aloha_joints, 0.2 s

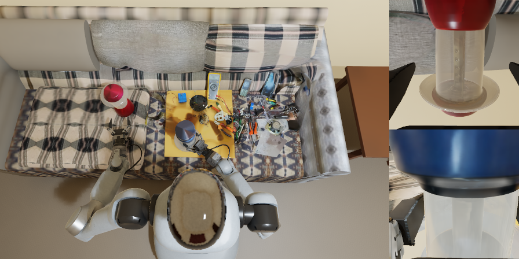R joints -71 74 0 82 8 26 -22, 406 79 93, 63 78 0, 78 -63 0, 80. L joints 81 -41 -14 -87 135 26 17, 497 470 118, 98 16 -10, -16 99 0, 97. Camera 16 -3 1389, 31 2 -95, 3 -100 -1
[1.411, -0.724, -0.247, -1.518, 2.349, 0.452, 0.288, 0.99, -1.244, 1.289, -0.005, 1.430, 0.138, 0.447, -0.382, 0.82]

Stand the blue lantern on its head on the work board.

[1.411, -0.724, -0.247, -1.518, 2.349, 0.452, 0.288, 1.00, -1.226, 1.301, -0.015, 1.391, 0.137, 0.477, -0.380, 0.40]
